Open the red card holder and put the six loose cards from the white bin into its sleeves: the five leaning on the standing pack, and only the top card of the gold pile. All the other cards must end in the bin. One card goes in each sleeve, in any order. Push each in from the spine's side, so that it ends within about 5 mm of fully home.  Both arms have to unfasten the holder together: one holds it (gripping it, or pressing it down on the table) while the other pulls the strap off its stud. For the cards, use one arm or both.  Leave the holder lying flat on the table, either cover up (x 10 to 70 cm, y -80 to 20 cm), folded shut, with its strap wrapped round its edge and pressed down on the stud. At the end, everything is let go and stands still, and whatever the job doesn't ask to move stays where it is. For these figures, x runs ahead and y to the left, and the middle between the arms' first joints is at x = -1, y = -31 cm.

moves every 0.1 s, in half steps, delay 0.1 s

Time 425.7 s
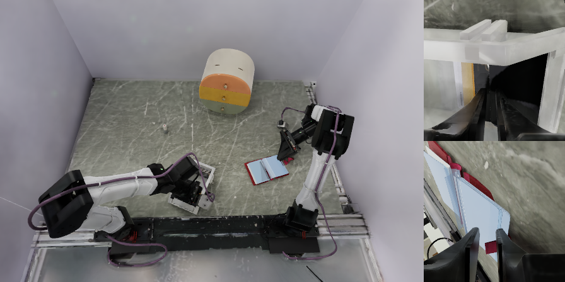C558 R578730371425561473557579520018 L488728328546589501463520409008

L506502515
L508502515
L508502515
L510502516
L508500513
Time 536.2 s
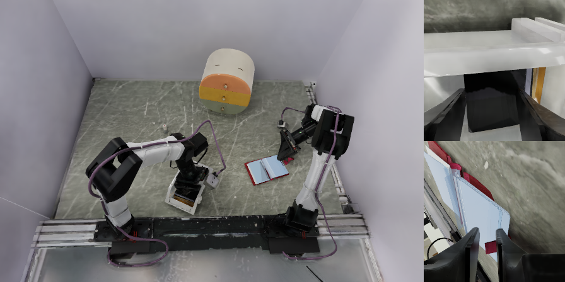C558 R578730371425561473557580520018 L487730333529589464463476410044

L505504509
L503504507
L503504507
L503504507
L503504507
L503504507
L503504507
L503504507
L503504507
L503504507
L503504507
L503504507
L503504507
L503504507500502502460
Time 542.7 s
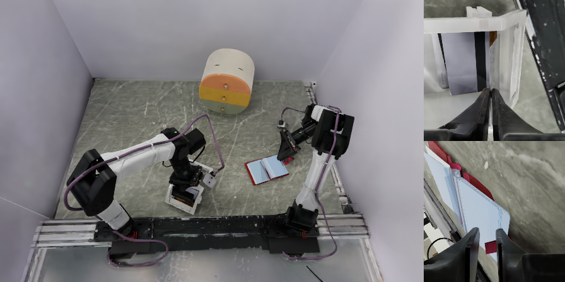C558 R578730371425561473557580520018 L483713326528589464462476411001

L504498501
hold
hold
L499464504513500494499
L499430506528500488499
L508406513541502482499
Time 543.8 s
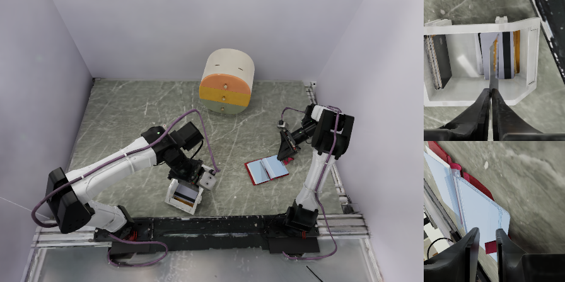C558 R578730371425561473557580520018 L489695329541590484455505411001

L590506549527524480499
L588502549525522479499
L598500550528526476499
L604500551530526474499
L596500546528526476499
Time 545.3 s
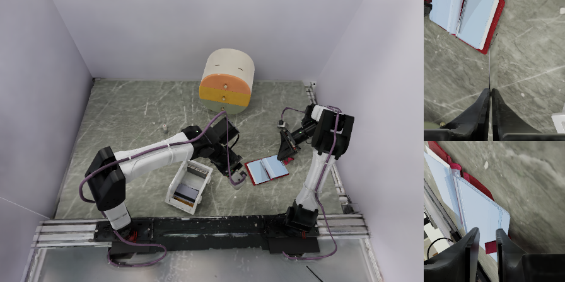C558 R578730371425561473557580520018 L531695346564576491432551446001

L609490532527534469499
L599488530524530471499
L605494531527532469499
L605498529527534467499
L590498523524530471499
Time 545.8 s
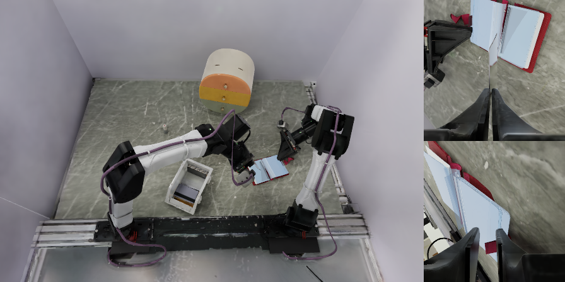C558 R578730371425561473557580520018 L546695352571569489432564464001

L578520519523524467499
L564540515522518463499
L553564512520512458499
L539584508518508462499
L533576509515506464499
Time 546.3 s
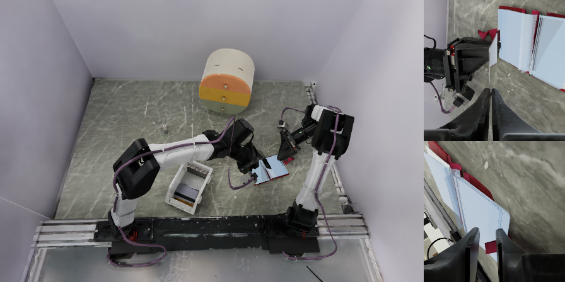C558 R578730371425561473557580520018 L554702354579560488439575476001

L533538511515506468499
L533518513514504470499
L527514508514504472499
L520526505512504475499
L512540502507502481499
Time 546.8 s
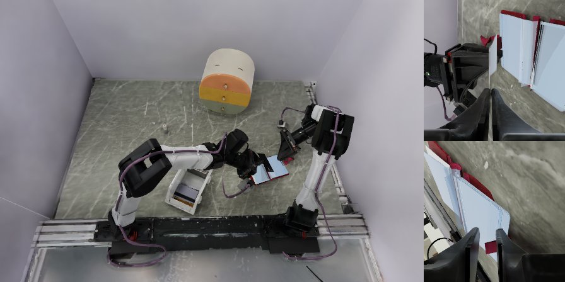C558 R578730371425561473557580520018 L557710354587549490450585482001

L510538501506502485499
L510530501506502485499
L508526501504502486499
L506530499504502486499
L504534499504502488499
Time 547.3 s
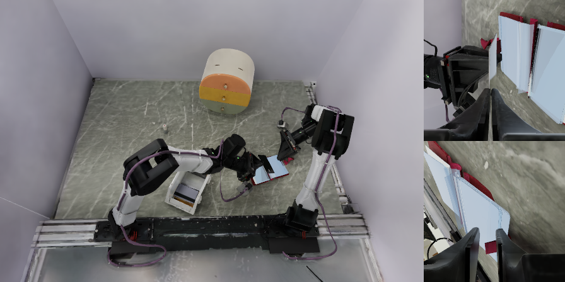C558 R578730371425561473557580520018 L558714355589545490454588485001

L502530498501500490499
L502522500501500492499
L500516500501500494499
L500516500
L498518498
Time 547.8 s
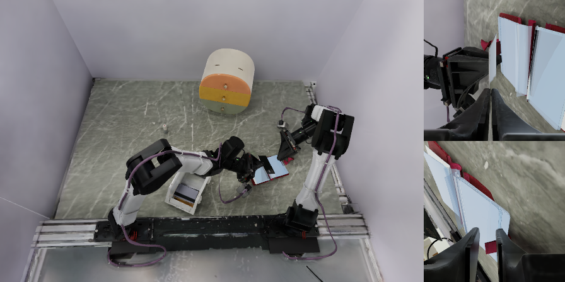C558 R578730371425561473557580520018 L559715355590542491457589487001

L498518498
L498518498
L500512500
hold
L502494502
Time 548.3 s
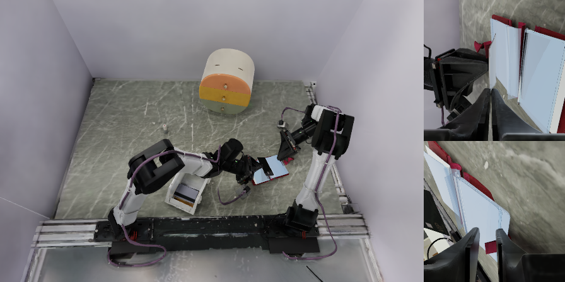C558 R578730371425561473557580520018 L558718354590542490457589486001

L502494502
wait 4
L498508502
L498514502
L498518502
L497522504
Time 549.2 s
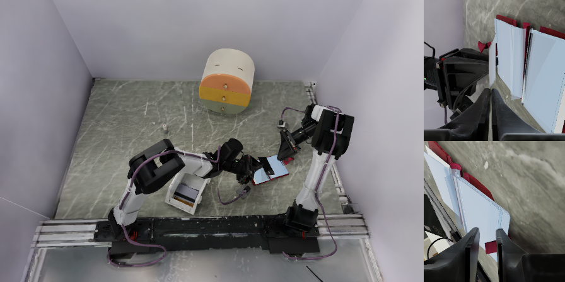C558 R578730371425561473557580520018 L559718354591541491458590486001

L497524504
L497522506
L497514506
L497508506
L497504506
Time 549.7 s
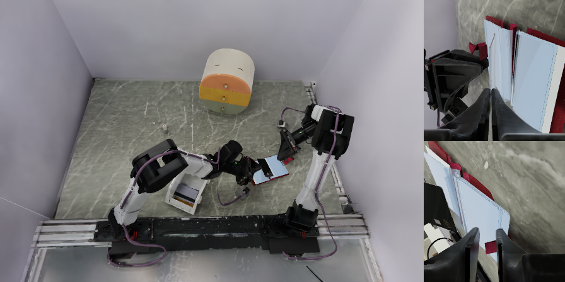C558 R578730371425561473557580520018 L559722354591541490458590486001

L499502504
L497504504
L497504504
L498504502
hold
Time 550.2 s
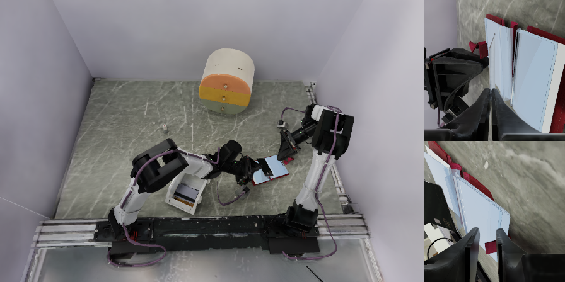C558 R578730371425561473557580520018 L558722355591541491458590486001

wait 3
L500504500
L502506500
L502510500
L502510500
L502504500
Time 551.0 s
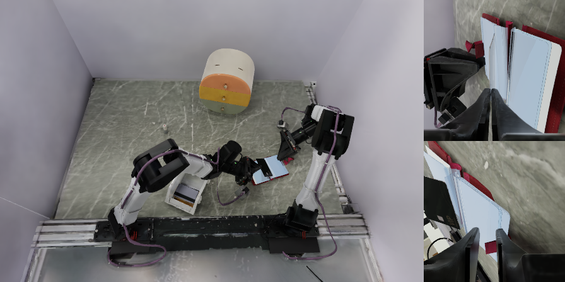C558 R578730371425561473557580520018 L558723355591541491458589485001

L502500500
hold
hold
hold
hold
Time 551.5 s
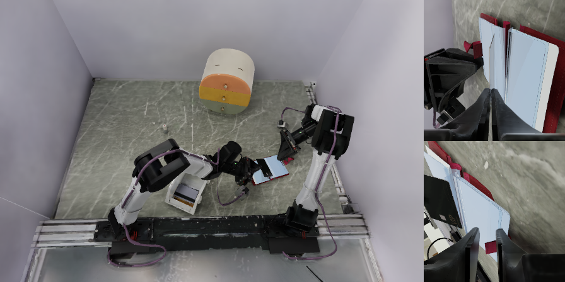C558 R578730371425561473557580520018 L558724355591541491458590486000

hold
L500502500
L502504500
L502504500
L500504500
L500502500
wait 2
L502504500
L502508500
L502508500
L502506500
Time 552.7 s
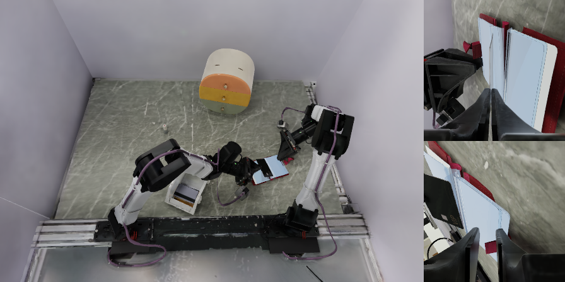C558 R578730371425561473557580520018 L559725355591541491458590486000

hold
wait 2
L506504501
L512504504
L515504506
L519504507
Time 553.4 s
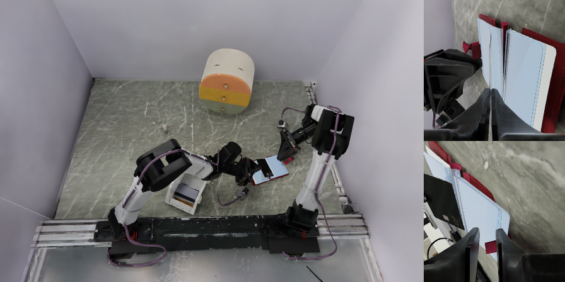C558 R578730371425561473557580520018 L559725355591540491459590487000

L520506505
L521506505
L519506507
L519506507
L513508506497496506500
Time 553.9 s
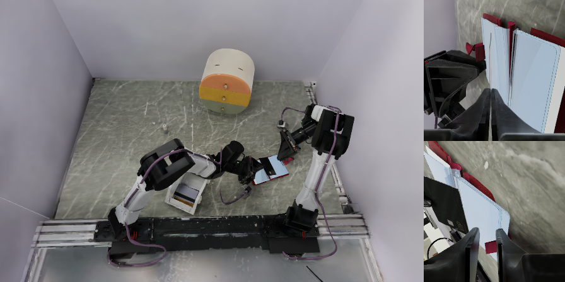C558 R578730371425561473557580520018 L562725357592539491460591487000

L510506503497496506500
L506506501497496506500
L504506501497496506500
L504506501497496506500
L504506501497496506500
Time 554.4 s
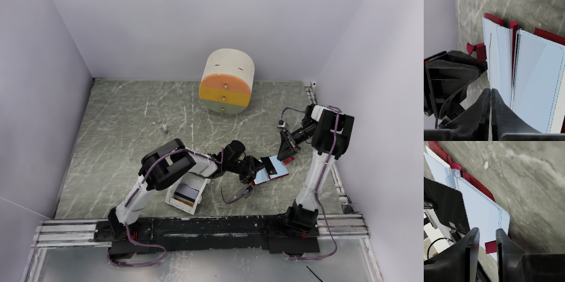C558 R578730371425561473557580520018 L563725358592539491460591487000

L502508500
L500508500
L498508500
L496508499
L496508499
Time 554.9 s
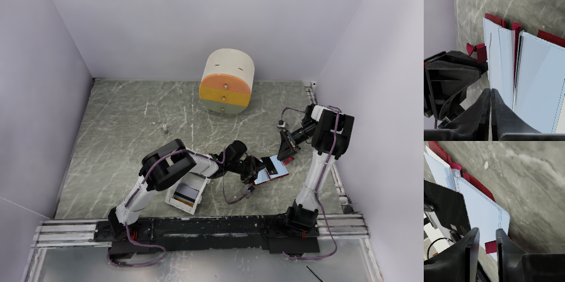C558 R578730371425561473557580520018 L564725358591540492459590487000

L496508499
L496508499
L496500499
L496492499
L496486499
L496478499
L496478499
L496480499
L496480499
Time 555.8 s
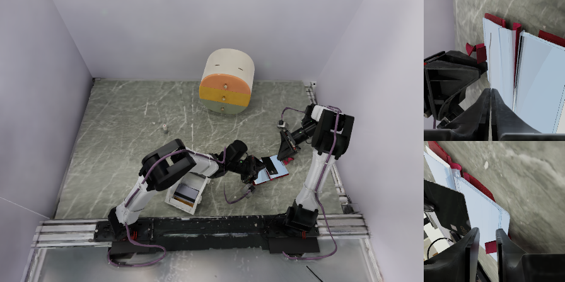C558 R578730371425561473557580520018 L564725358591541492459590486000

L494480499
L494480499
L494480499
L496480499
L498482500
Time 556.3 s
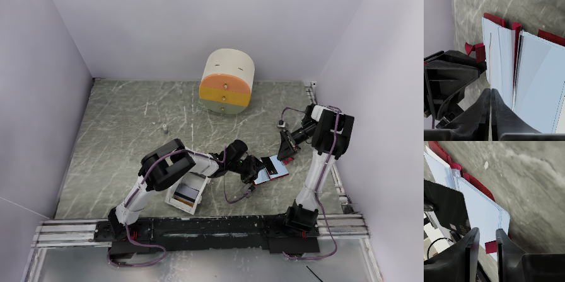C558 R578730371425561473557580520018 L564725358590542491457589485000

L500482500
L502482500503502494500
L504482501503502494500
L504484501503502492500
L504484499503502492500
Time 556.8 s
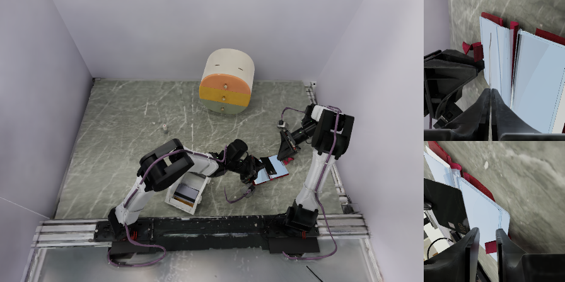C558 R578730371425561473557580520018 L563725357590543491456588484000

L504484499503502494500
L506484499503502494500
L506484501503502494500
L506486501503502494500
L506488501503502494500
L506488499
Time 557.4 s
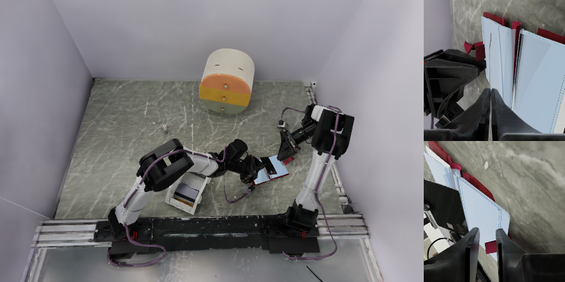C558 R578730371425561473557580520018 L563724358590542492457589485000

L504492499
L502496498
hold
hold
hold
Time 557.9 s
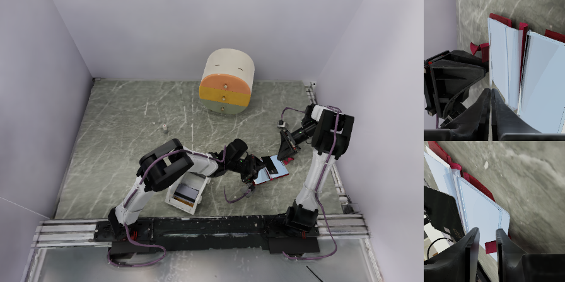C558 R578730371425561473557580520018 L564723357591541491458590486000

hold
L486500496
L475502490500496500500
L475502490
L477502491
L482502497
L479508495
L482508495500494502500
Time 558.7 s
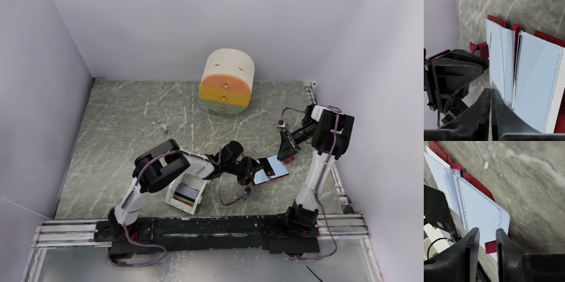C558 R578730371425561473557580520018 L559722354591540491459590486000

L486512500
L490516503
L491518507
L493522505
L495526507
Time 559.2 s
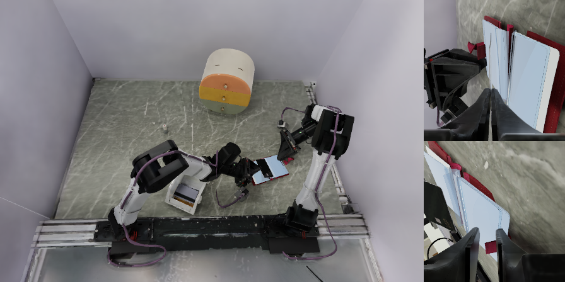C558 R578730371425561473557580520018 L558722354591540492460590486000

L495526505499494504500
L495528507497494506500
L493532505497494506500
L493532507497494506500
L493532505497496506500
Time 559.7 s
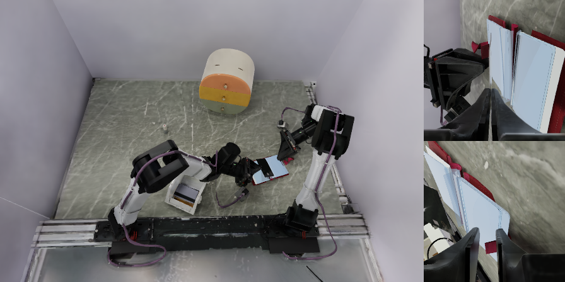C558 R578730371425561473557580520018 L558721354592538492461591487000

L493534505497494508500
L493534503497496508500
L493534503497496508500
L493532503497498508500
L496526499497498506500
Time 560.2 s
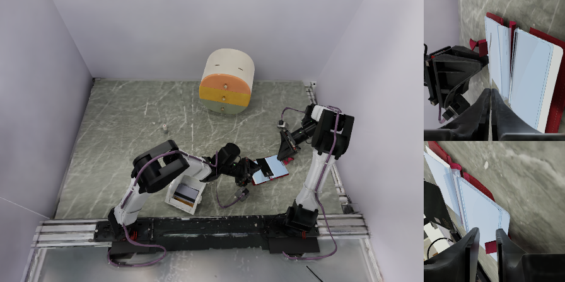C558 R578730371425561473557580520018 L558724354592540493460590486000

L498514500
L498504498
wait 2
L500500500497500508500
L502498502494502513500
L502494502491502519500
L504492503490502525500
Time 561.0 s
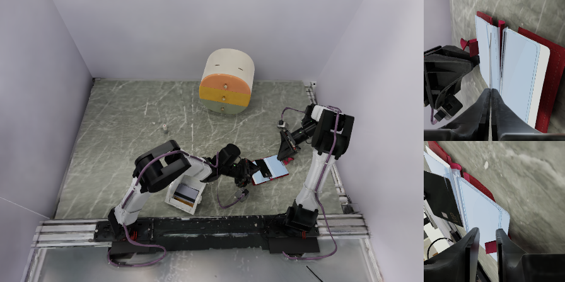C558 R578730371425561473557580520018 L558725355590542493457589484000

L500492498490504527500
L496492497490504529500
L491494495490502525500
L489496492493502519500
L487498490494502513500
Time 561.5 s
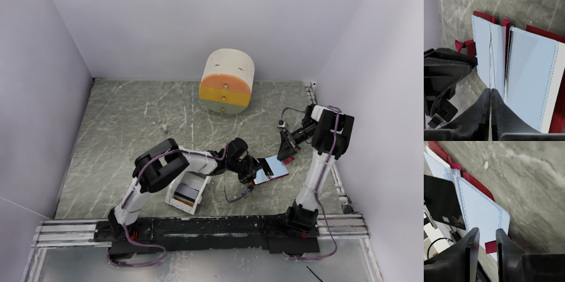C558 R578730371425561473557580520018 L560724356586550491449584482000

L485498492496502512500
L485498492496502512500
L487498492496502512500
L489498492497502510500
L491500495497500508500
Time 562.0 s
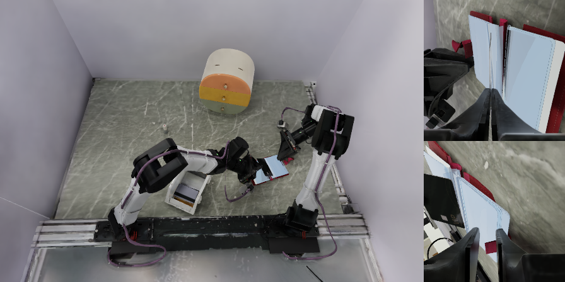C558 R578730371425561473557580520018 L559724356584553490446582481000

L495500495
hold
hold
hold
hold
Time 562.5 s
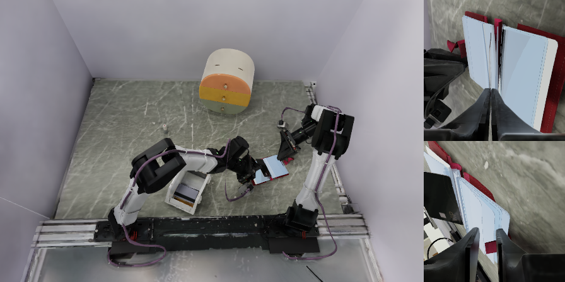C558 R578730371425561473557580520018 L558724355583555489444581480000

L500496502501500494500
L498490502503500490500
L494492499507500483500
L491494493507502477500
L495492495507502479500
L502484500505502482500
L504482501502502486500
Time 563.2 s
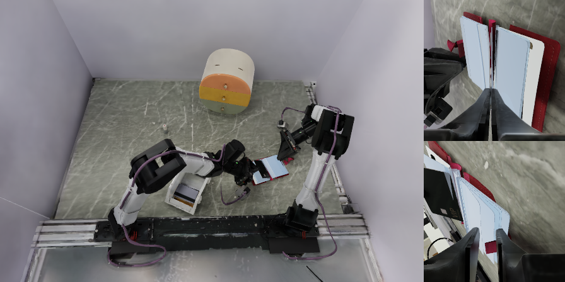C558 R578730371425561473557580520018 L556725354585551491448584483000

L504482501502502488500
L504482501502502488500
L504482501502502488500
L506482501502502488500
L506482503501502490500
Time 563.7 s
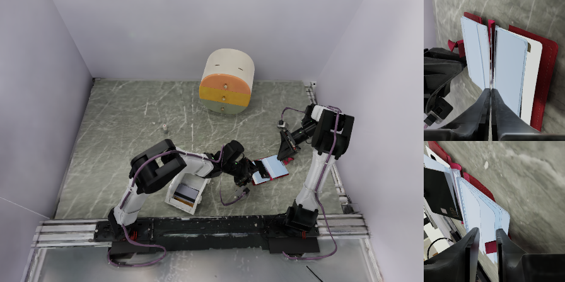C558 R578730371425561473557580520018 L556725354586550491449584482000

L508480503503502490500
L507480505503500492500
L506486503503500494500
L504490503
L502494500
